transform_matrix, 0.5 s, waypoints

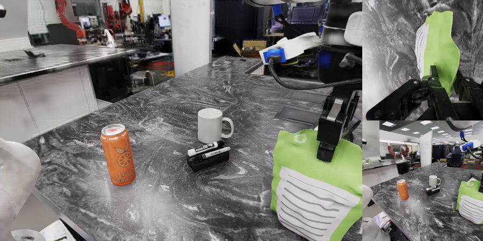R 422 -358 185, 1 0 -100, 100 -4 1, 23. Camera 42 -375 402, 66 60 -46, 66 -75 -4
matrix: 0.037 0.999 0.005 0.422 0.999 -0.037 -0.001 -0.358 -0.001 0.005 -1.000 0.185; gripper: 0.023

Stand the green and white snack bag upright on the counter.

matrix: 0.036 0.999 0.003 0.426 0.999 -0.036 -0.001 -0.338 -0.001 0.003 -1.000 0.242; gripper: 0.022
